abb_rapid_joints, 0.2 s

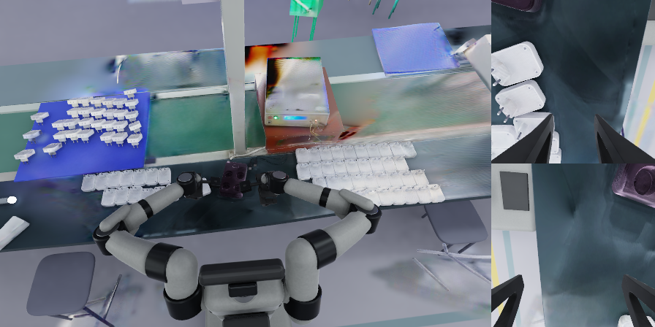R joints -56 53 -65 -123 -3 52 -64, 402 -103 154, 2 14 -99, 100 8 3, 89. L joints -57 53 -66 -113 -10 50 -69, 434 179 142, 2 1 -100, -100 -2 -2, 37. Camera -138 -11 1255, 54 -2 -84, -7 -100 -2
T_ROB_R: MoveAbsJ [-55.6,52.7,-65.1,-122.7,-3.0,51.8,-63.7], vmax, fine, tool0;
T_ROB_R: g_MoveTo 89.3;
T_ROB_L: MoveAbsJ [-56.7,52.5,-65.5,-113.1,-9.7,50.4,-69.1], vmax, fine, tool0;
T_ROB_L: g_MoveTo 37.3;

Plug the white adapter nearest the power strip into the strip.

T_ROB_R: MoveAbsJ [-55.4,42.6,-60.9,-111.8,-5.1,46.9,-67.0], vmax, fine, tool0;
T_ROB_R: g_MoveTo 89.1;
T_ROB_L: MoveAbsJ [-56.2,40.9,-61.4,-96.7,-14.3,43.5,-74.2], vmax, fine, tool0;
T_ROB_L: g_MoveTo 37.8;
